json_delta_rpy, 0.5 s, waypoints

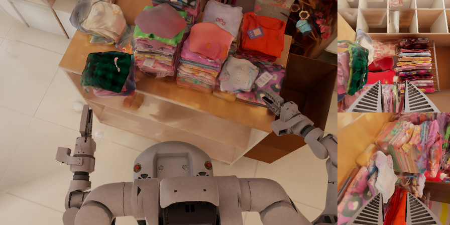R 446 -402 187, 82 40 -42, 38 18 91, 43. L 352 344 309, 100 -5 0, 0 0 100, 43. Camera -49 48 1365, 34 -1 -94, -4 -100 0

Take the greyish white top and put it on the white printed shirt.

{"done": true}
